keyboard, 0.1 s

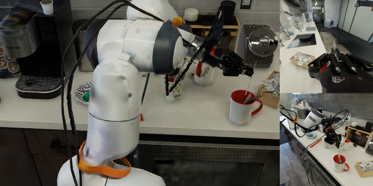R 367 660 959, 91 27 -32, -33 0 -94, 13. Camera 901, -1 62 79, 100 2 0

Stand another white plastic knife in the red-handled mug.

> a2 f10 s1 x13
